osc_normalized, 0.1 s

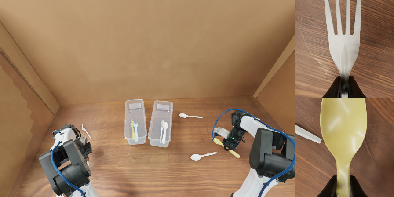R 305 -363 56, -6 1 -100, 65 -76 -5, 14. L 279 428 62, -5 -4 -100, 37 -93 2, 7. Camera -53 73 843, 71 0 -71, -3 -100 -4

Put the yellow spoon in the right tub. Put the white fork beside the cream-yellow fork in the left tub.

[0.050, 0.144, 0.065, 0.000, -0.003, -0.094, 1.00, 0.094, -0.126, 0.082, -0.004, 0.001, -0.044, 1.00]
